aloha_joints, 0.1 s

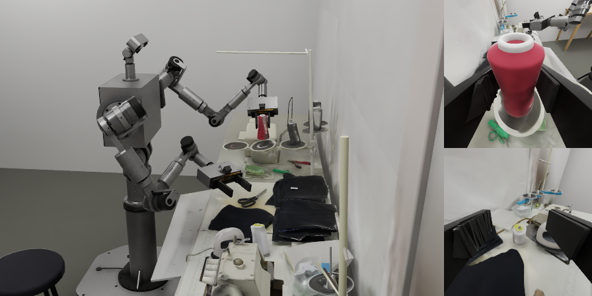R joints 125 -98 -118 -99 -68 111 61, 416 -353 186, 67 -73 -14, -73 -68 3, 72. L joints 31 90 -116 -82 -61 109 52, 485 190 263, 3 -89 -46, -100 1 -9, 45. Camera 512 -1836 884, -10 93 -34, 99 10 0
[0.533, 1.574, -2.032, -1.428, -1.067, 1.900, 0.912, 0.63, 2.179, -1.707, -2.061, -1.726, -1.193, 1.945, 1.068, 1.00]

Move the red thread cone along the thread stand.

[0.551, 1.580, -2.035, -1.414, -1.066, 1.888, 0.950, 0.00, 2.179, -1.707, -2.061, -1.726, -1.193, 1.945, 1.068, 1.00]
